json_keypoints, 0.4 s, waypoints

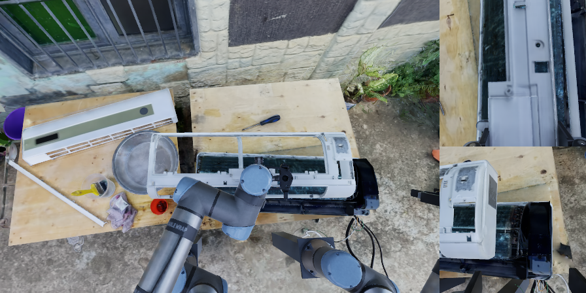R 244 -504 411, 33 22 -92, -1 -97 -23, 87. L 329 -37 271, 14 -21 -97, -99 4 -15, 67. Camera 214 119 1143, 27 -1 -96, -5 -100 0
{"right": {"points": [205.2, -530.2, 521.4, 244.7, -451.9, 423.5, 244.0, -556.3, 398.5]}, "left": {"points": [312.3, -12.0, 387.4, 286.1, -35.2, 264.7, 371.7, -38.9, 277.7]}}

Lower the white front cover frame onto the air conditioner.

{"right": {"points": [205.3, -530.2, 521.4, 244.8, -451.9, 423.5, 244.1, -556.2, 398.5]}, "left": {"points": [244.1, -158.7, 382.4, 238.0, -183.4, 262.8, 284.4, -186.9, 270.5]}}
